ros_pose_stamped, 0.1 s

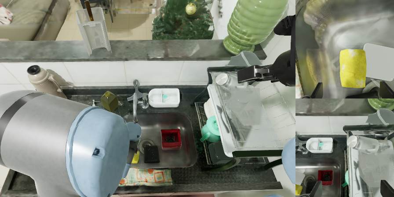R 374 -339 547, 49 -2 -87, -1 -100 2, 88. L 333 58 4, 2 14 -99, 99 -17 0, 87. Camera 83 -30 901, 55 -2 -84, -3 -100 1
right_pose: {position: {x: 0.3735, y: -0.3386, z: 0.5472}, orientation: {x: 0.968, y: -0.002, z: 0.252, w: 0.010}}
right_gripper: {position: 0.0876}
left_pose: {position: {x: 0.3331, y: 0.0576, z: 0.0041}, orientation: {x: -0.763, y: -0.643, z: -0.054, w: 0.044}}
left_gripper: {position: 0.0873}

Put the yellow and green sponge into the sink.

finished: true
